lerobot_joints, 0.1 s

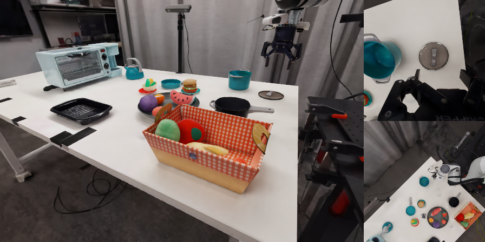R joints -35 13 -14 -140 7 153 -122, 317 -369 130, 0 0 -100, -92 38 0, 88. Camera 397 520 322, 35 -80 -49, -92 -38 -3
{"j1.pos": -34.7, "j2.pos": 13.3, "j3.pos": -13.6, "j4.pos": -140.2, "j5.pos": 7.0, "j6.pos": 153.1, "j7.pos": -121.7, "grip.pos": 100}

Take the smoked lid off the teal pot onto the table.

{"done": true}
